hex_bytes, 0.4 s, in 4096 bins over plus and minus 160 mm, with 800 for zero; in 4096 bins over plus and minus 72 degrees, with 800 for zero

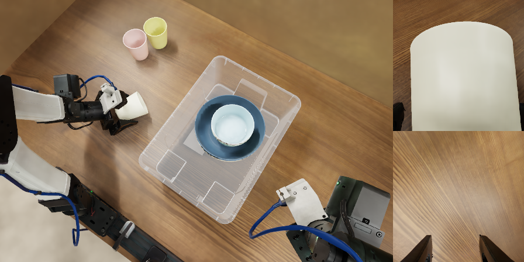R 224 552 -26, 23 97 11, 87 -25 43, 40. L -229 731 319, 75 59 31, 37 3 -93, 94. Camera 755, -2 95 32, 100 2 0

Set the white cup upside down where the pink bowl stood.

80080080080080080093981B7EB8018017F9807010
